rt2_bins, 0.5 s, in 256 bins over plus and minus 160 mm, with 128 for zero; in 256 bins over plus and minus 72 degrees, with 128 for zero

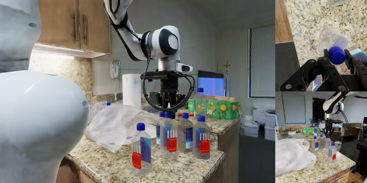R 507 -10 80, -2 -1 -100, 26 97 -1, 31. Camera -57 -275 209, 80 60 -5, 60 -80 -2

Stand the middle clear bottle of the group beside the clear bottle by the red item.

0 94 93 124 128 129 102 255
